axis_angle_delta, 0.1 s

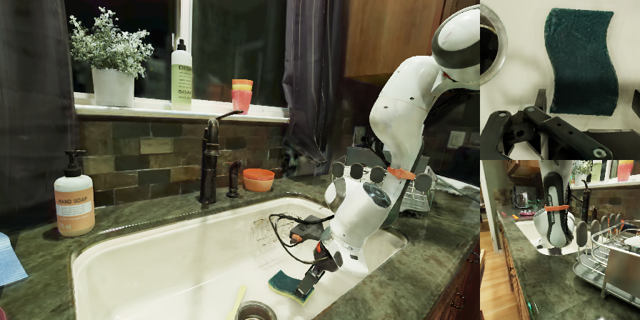R 498 104 -189, 38 11 -92, 30 -95 1, 88. Camera 129 602 280, 82 -55 -19, -54 -84 7

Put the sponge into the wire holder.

position: 1.0 0.4 -1.8; rotation: 0.45 -0.70 0.56 0.8; gripper: 8.8
